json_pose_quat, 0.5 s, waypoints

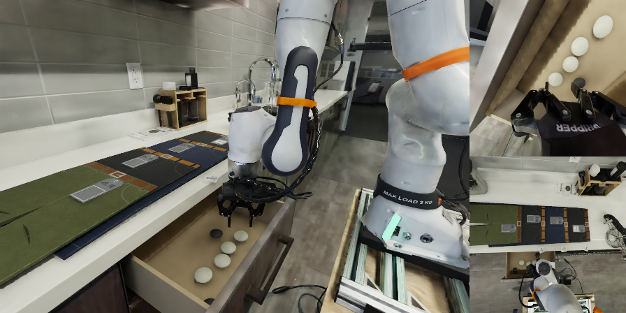R 364 166 81, 1 1 -100, 80 61 1, 60. Camera 80 649 523, 50 -78 -37, -83 -55 3
{"arm": {"position": [0.364, 0.166, 0.081], "rotation": [0.001, 0.444, 0.896, 0.004], "gripper": 0.060}}

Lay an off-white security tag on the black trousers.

{"arm": {"position": [0.360, 0.167, 0.076], "rotation": [-0.001, 0.441, 0.897, -0.003], "gripper": 0.059}}
